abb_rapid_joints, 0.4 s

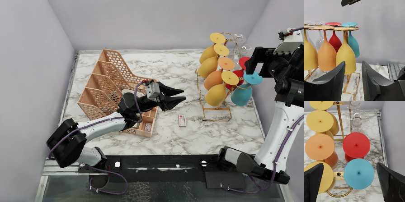R joints -21 68 103 -58 -17 -9, 290 -366 437, 93 -3 -37, -3 -100 1, 86. L joints -51 80 43 61 27 -12, 206 -73 347, 17 -92 37, -98 -18 1, 28. Camera -167 46 973, 48 0 -88, -1 -100 0
T_ROB_R: MoveAbsJ [-21.0,68.0,103.4,-57.8,-17.2,-8.6], vmax, fine, tool0;
T_ROB_R: g_MoveTo 86.5;
T_ROB_L: MoveAbsJ [-50.9,79.5,43.0,61.1,27.0,-12.3], vmax, fine, tool0;
T_ROB_L: g_MoveTo 28.3;

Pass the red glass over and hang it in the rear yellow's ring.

T_ROB_R: MoveAbsJ [-21.1,69.0,105.2,-60.7,-17.4,-9.5], vmax, fine, tool0;
T_ROB_R: g_MoveTo 87.4;
T_ROB_L: g_MoveTo 28.7;
